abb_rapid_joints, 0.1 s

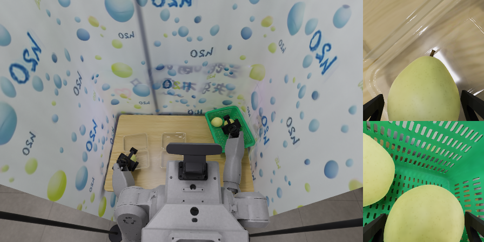R joints -6 -1 -10 91 45 -33 39, 668 -300 49, 76 2 -65, 34 -86 37, 87. L joints -25 4 25 -123 -55 39 70, 354 404 50, 47 0 -88, -44 -87 -24, 85. Camera -115 30 1343, 53 2 -85, 3 -100 -1
T_ROB_R: MoveAbsJ [-5.9,-0.9,-10.3,91.1,45.3,-33.0,38.6], vmax, fine, tool0;
T_ROB_R: g_MoveTo 87.5;
T_ROB_L: MoveAbsJ [-25.1,3.7,24.9,-123.2,-54.8,38.9,70.1], vmax, fine, tool0;
T_ROB_L: g_MoveTo 84.8;

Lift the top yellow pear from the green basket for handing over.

T_ROB_R: MoveAbsJ [-5.8,-0.9,-10.2,91.2,45.3,-32.7,38.2], vmax, fine, tool0;
T_ROB_R: g_MoveTo 78.6;
T_ROB_L: MoveAbsJ [-25.3,4.8,25.0,-126.1,-55.6,41.2,73.3], vmax, fine, tool0;
T_ROB_L: g_MoveTo 90.0;
